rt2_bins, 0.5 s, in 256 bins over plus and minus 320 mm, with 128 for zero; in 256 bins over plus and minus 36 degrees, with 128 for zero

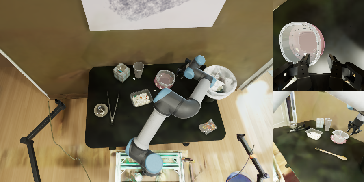R 726 -270 175, 9 30 -95, -29 -91 -31, 40. Camera -86 140 1496, 45 -2 -89, 0 -100 2

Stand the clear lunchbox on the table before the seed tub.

0 133 134 104 128 127 136 136
